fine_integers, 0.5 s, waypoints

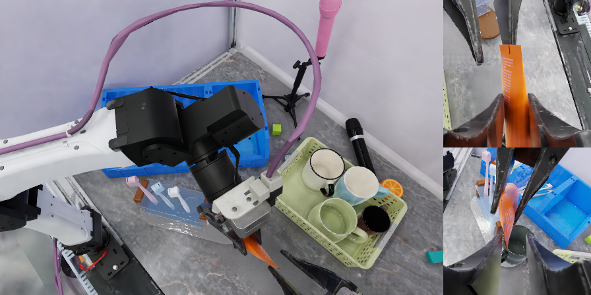R 233 -33 336, -7 99 -8, 97 9 24, 24. L 225 16 321, -17 -90 -41, -98 18 2, 20. Camera 145 -3 767, 32 33 -89, 73 -69 0
23316,-3286,33559,-10710,-14826,-12913,2450,22480,1623,32139,13558,-16017,8624,2003

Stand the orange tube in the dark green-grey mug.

22327,-1408,34424,-10188,-15174,-12956,2230,22495,1629,32126,13680,-16049,8617,0
